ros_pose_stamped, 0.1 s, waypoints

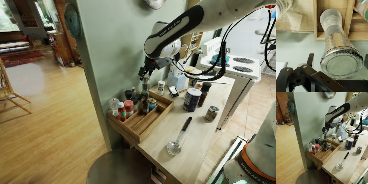R 640 30 178, 25 5 -97, -21 98 0, 88. Camera 109 481 535, 67 -49 -57, -59 -81 0
pose: {position: {x: 0.6405, y: 0.0298, z: 0.1782}, orientation: {x: -0.103, y: 0.986, z: 0.013, w: 0.129}}
gripper: {position: 0.0878}

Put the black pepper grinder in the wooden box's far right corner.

pose: {position: {x: 0.6197, y: 0.0262, z: 0.2364}, orientation: {x: -0.105, y: 0.986, z: 0.010, w: 0.130}}
